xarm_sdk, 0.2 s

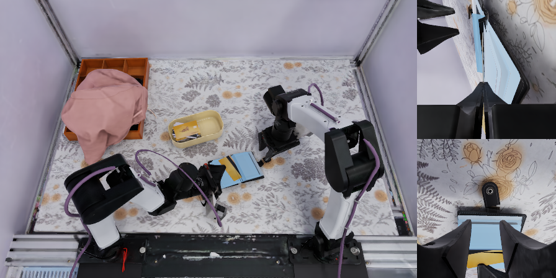R 299 -162 54, -2 -1 -100, -91 -41 2, 35. L 237 -20 54, 35 -84 -41, -18 37 -91, 0. Camera -173 8 964, 50 2 -87, 1 -100 -2
right.set_servo_cartesian([299.4, -161.8, 54.3, 178.9, 0.2, -65.7])
right.set_gripper_position(355)
left.set_servo_cartesian([237.4, -19.9, 53.9, -114.3, -0.9, -156.7])
left.set_gripper_position(1)

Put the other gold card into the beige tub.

right.set_servo_cartesian([297.2, -171.4, 48.0, 178.4, 0.2, -65.3])
right.set_gripper_position(363)
left.set_servo_cartesian([237.5, -19.9, 47.2, -114.0, -0.7, -156.5])
left.set_gripper_position(0)
